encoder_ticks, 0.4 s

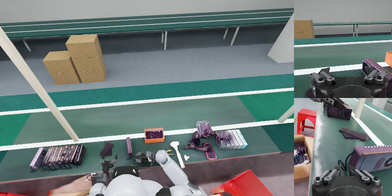R joints -54 60 -1 100 -1 -12 -50, 417 43 30, 28 83 -49, 96 -20 20, 20. L joints 100 -78 -33 -130 -11 16 1, 421 200 143, 95 -16 -26, -16 -99 3, 90. Camera -112 -68 1282, 70 -5 -71, -9 -100 -2
1436,2735,2036,3182,2038,1910,1475,20,3184,1162,1676,573,1920,2225,2060,90

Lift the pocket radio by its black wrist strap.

1442,2749,2027,3171,2029,1908,1482,19,3184,1162,1676,573,1920,2225,2060,90
